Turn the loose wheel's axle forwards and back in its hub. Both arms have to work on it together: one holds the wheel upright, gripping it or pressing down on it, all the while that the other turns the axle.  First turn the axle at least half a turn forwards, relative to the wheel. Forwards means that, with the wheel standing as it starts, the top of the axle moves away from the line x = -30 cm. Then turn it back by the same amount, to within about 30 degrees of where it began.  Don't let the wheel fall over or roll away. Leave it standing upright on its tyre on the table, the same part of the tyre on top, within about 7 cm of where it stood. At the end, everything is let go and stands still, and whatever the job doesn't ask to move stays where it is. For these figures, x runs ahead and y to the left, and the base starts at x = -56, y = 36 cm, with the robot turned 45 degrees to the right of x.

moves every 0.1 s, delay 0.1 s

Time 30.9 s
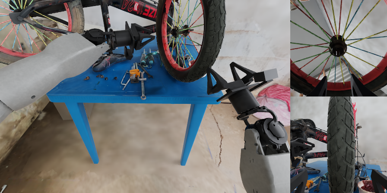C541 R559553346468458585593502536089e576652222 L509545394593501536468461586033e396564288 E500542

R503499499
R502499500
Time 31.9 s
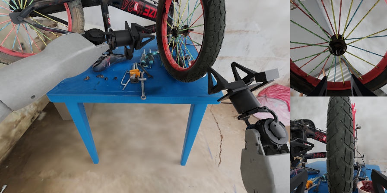C541 R560553346468457585593501536089e577652221 L509545394593500536467461586033e396564288 E500542

hold
hold
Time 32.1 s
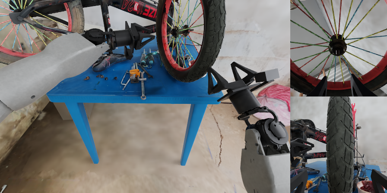C541 R560553346468457585593501536089e577652221 L509545394593500536467461586033e396564288 E500542

hold
hold
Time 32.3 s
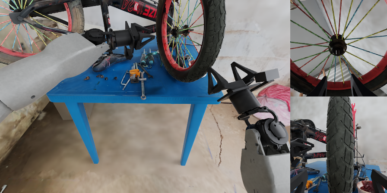C541 R560553346468457585593501536089e577652221 L509545394593500536467461586033e396564288 E500542

hold
hold
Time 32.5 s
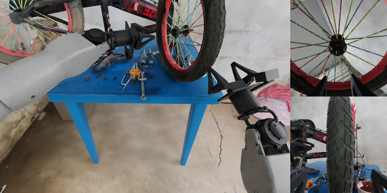C541 R560553346468457585593501536089e577652221 L509545394593500536467461586033e396564288 E500542

done
